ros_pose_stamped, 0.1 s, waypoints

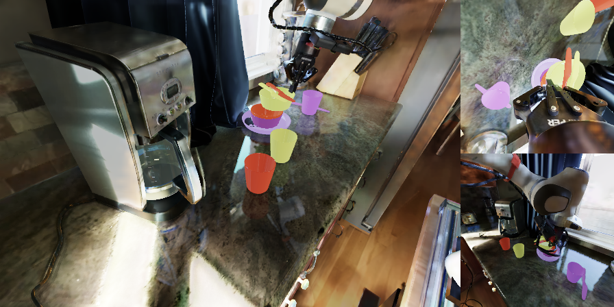R 597 -175 144, 10 22 -97, 46 86 24, 2. Camera 242 518 426, 55 -58 -60, -73 -68 0
pose: {position: {x: 0.5973, y: -0.1749, z: 0.1438}, orientation: {x: 0.239, y: 0.963, z: 0.121, w: 0.023}}
gripper: {position: 0.0018}

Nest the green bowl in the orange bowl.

pose: {position: {x: 0.6179, y: -0.1789, z: 0.1340}, orientation: {x: 0.309, y: 0.943, z: 0.117, w: 0.038}}
gripper: {position: 0.0000}
